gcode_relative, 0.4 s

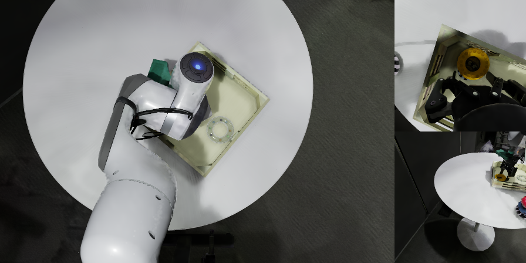R 676 -12 19, -6 17 -98, 96 -27 -11, 88. Camera 496 -78 963, 12 0 -99, 4 -100 0

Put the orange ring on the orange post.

G91 G1 X0.6 Y3.1 Z-0.8
